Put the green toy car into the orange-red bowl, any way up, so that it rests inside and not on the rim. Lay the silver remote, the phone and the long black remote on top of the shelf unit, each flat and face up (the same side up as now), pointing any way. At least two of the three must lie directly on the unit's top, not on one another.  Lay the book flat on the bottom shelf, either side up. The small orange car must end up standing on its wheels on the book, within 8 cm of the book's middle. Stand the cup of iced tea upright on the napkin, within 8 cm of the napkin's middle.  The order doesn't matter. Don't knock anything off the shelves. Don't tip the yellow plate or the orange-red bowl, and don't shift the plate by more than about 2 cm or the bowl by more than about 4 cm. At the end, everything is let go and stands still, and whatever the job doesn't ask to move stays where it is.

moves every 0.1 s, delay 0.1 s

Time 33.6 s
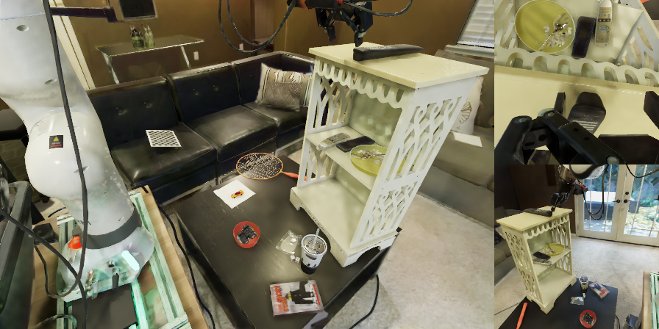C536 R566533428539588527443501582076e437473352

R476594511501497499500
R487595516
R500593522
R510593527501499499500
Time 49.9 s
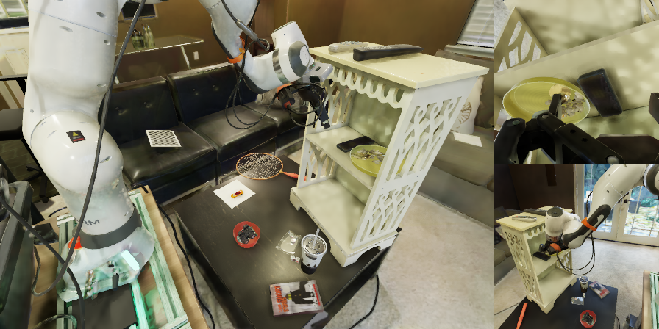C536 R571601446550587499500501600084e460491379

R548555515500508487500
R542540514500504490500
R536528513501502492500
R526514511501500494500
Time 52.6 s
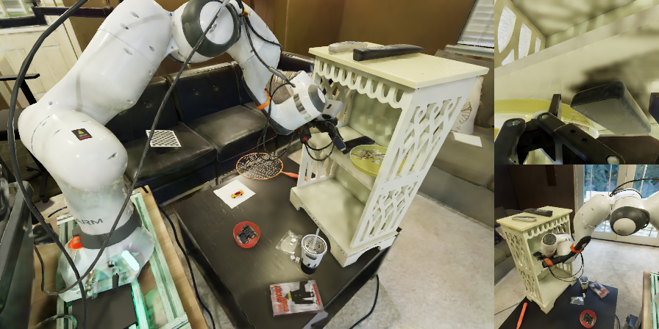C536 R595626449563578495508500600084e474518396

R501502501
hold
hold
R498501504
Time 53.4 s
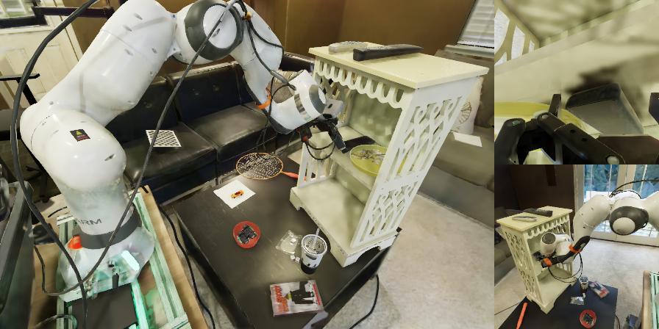C536 R595627452561579498506498600084e475519395

R493500515
R494499511
R496499506497502500500
R498499502497502500500
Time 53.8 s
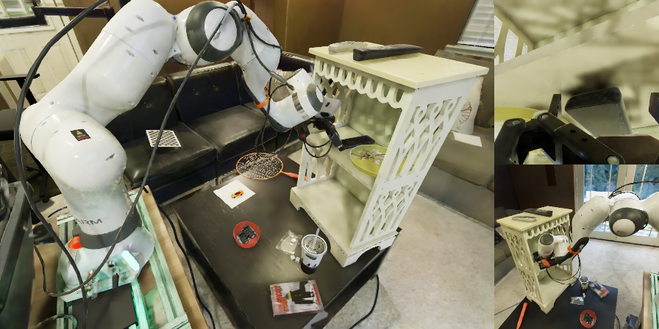C536 R593627456561579498506498600084e474520396

R498499500
R495487499498500499500
R491476499
R488473496498493499500
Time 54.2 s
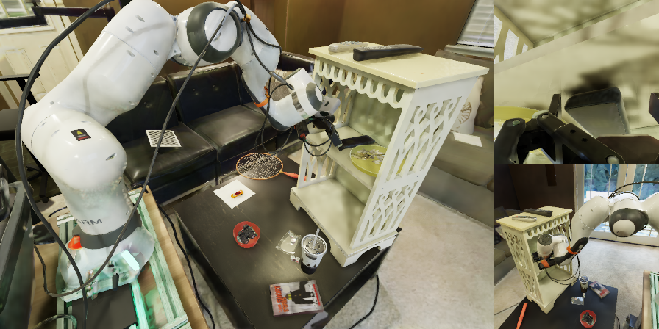C536 R593626457561579497506499600084e474519396

R486472492498487499500
R484477487499483499500
R483483483499482499500
R484488482499484499500
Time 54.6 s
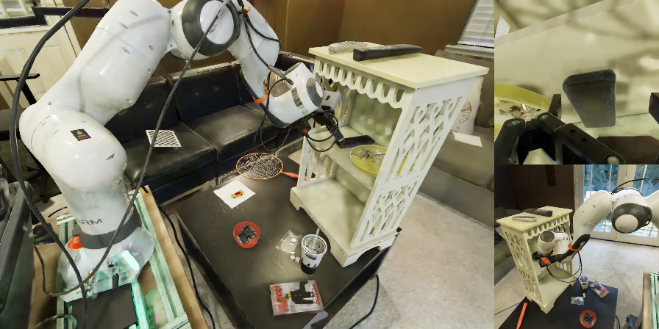C536 R593621458562578504495499600084e473516395

R483490482499485500500
R483490485499485500500
R484491488499488500500
R485492490500492501500
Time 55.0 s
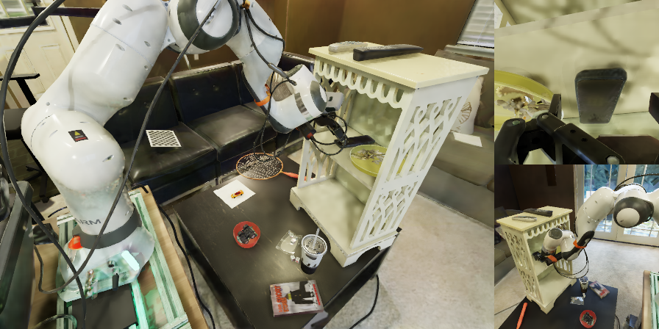C536 R592619455562577512481500598084e474512391

R485494493500496501500
R485494495
R486495496
R487495495
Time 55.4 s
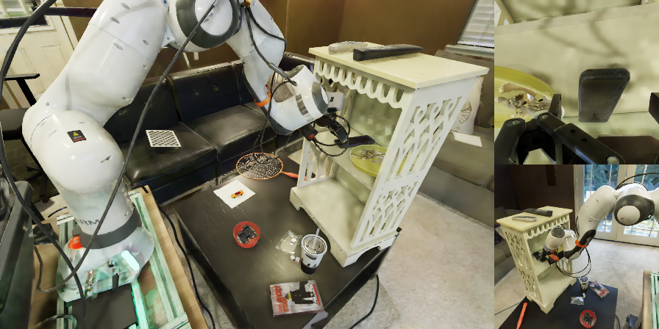C536 R591619454562577515477500597084e474511390

R489495494
R491497495
R494499496
R497501498
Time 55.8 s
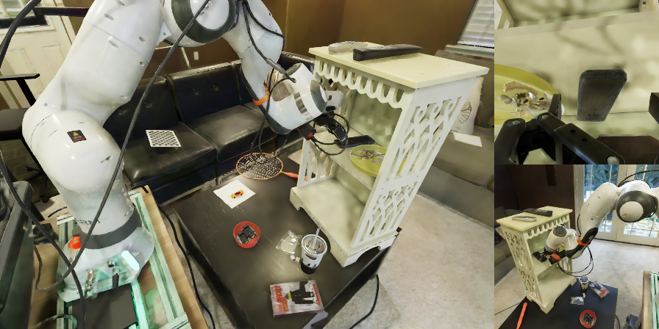C536 R588617453561578516475500597084e473508389

R500502500
R502502502
R503501502
R503501502
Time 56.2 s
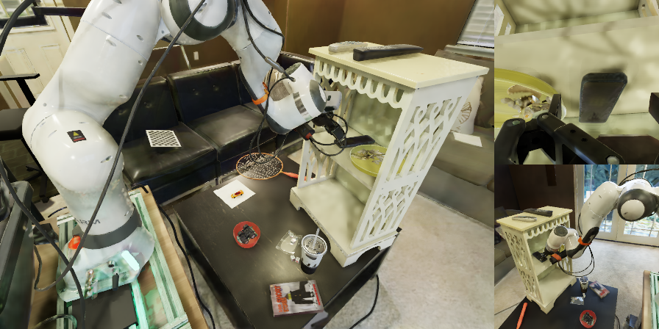C536 R587617452560578515476500597084e473507388

R503501502
R503501502
R503501502
R503501502
R504501501
R504501501
R503502501
R503502500
R502502500
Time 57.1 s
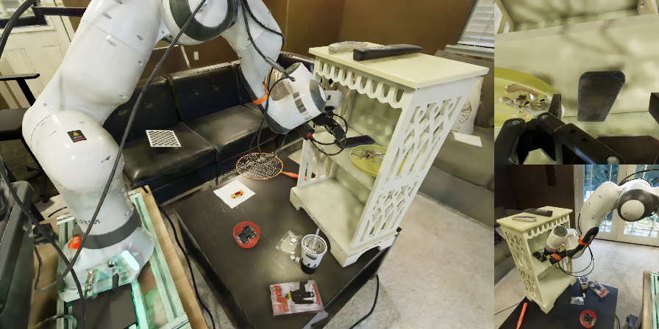C536 R588617453561578516475500597084e473508388

R502501499
hold
hold
hold
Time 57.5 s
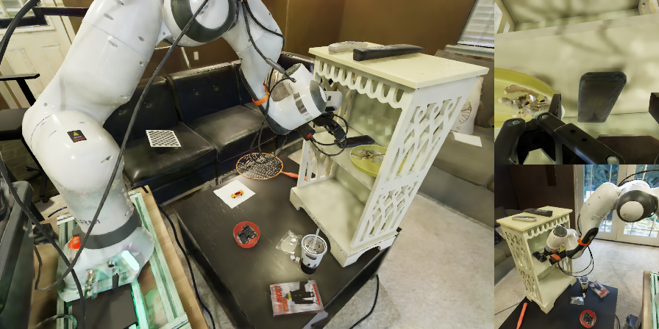C536 R588617453561578515476500597084e473509389

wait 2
R503508502
R508515505
R512521506
R516524506500501500500
R516520504
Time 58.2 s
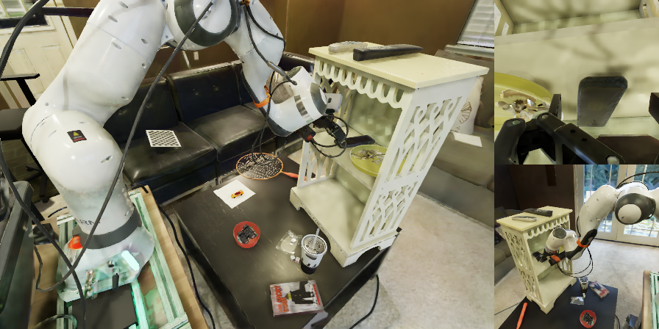C536 R589621454561578515475500597084e474511390

R514515503
R511508502
R508504501
R505501500
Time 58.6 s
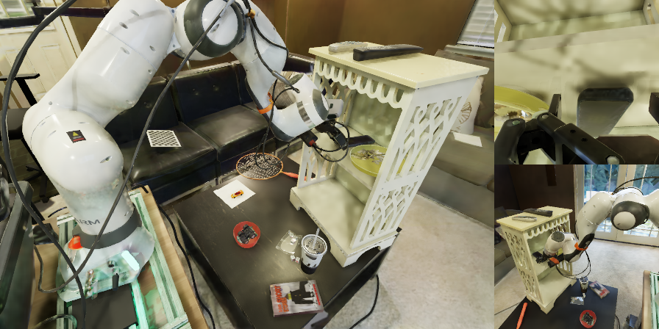C536 R592625455561578515476501597084e476516391

R503501499
R502501499
R502501499
R502501499
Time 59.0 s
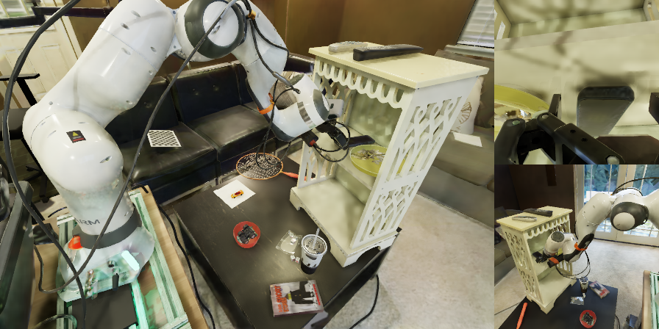C536 R593625455562577515476501597084e477516392

hold
R500501500500500501460
R499501501499499501460
R499500501499499500460
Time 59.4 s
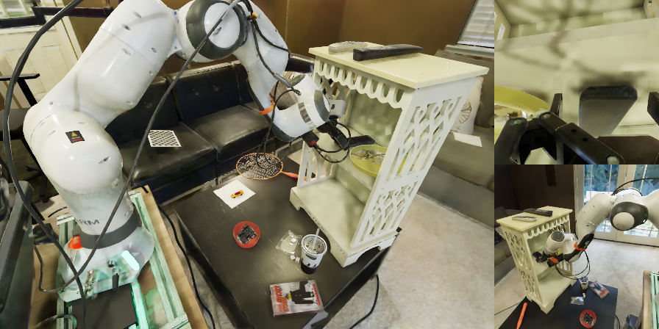C536 R593625455561578515477499597077e477517391

R499499500499499500460
R500499500500500500460
R500500499500500500460
R500500499500500500460
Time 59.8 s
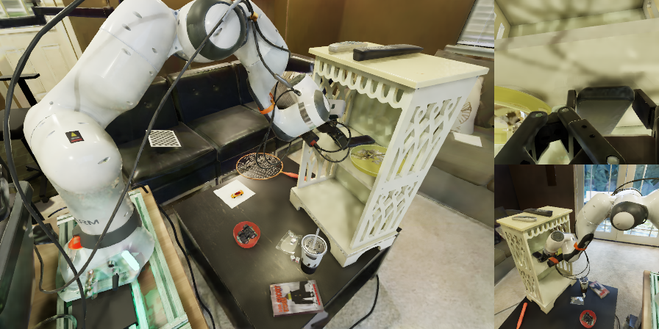C536 R593625455561578515477500597057e477517391

R489488498500499501460
R478477496500497502490
R454464493501494504490
R433451489502491506490
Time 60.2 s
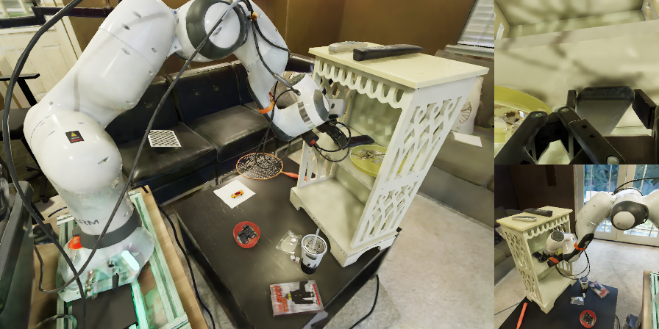C536 R591624455560579516475500597057e475513389

R416443483503489507490
R405439478503488508490
R401438471503488508490
R401438467503488507490
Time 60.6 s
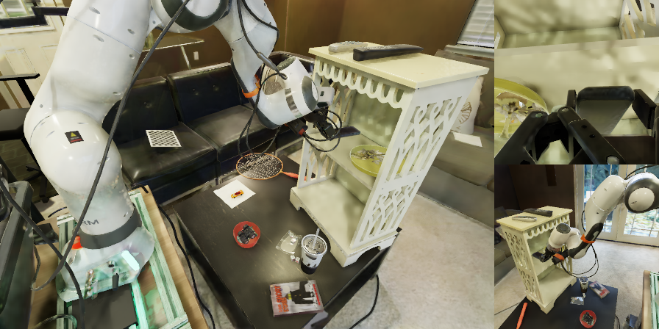C536 R575613455554581521467497594057e469499382

R410438463502489505490
R418439461502491504490
R431443461501493503490
R442447461501495502490
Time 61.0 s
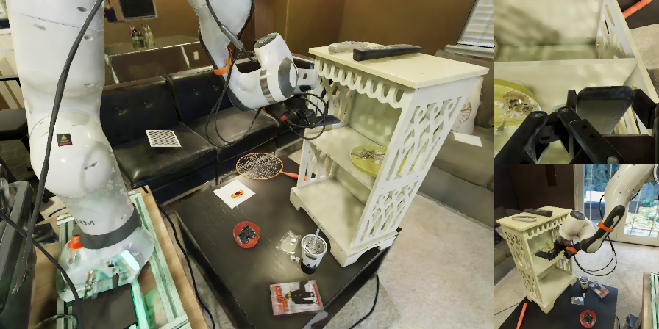C536 R551595448546584529456492590057e453482366

R450446459500497500490
R456443458
R460432453499499497490
R462422449499500496490
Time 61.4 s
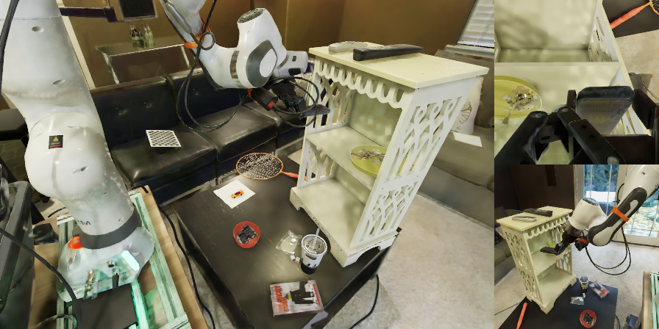C536 R541583441544585531453492588057e439474356

R467414446500501494490
R471410445500502493490
R479410445501503493490
R486411446501504493490
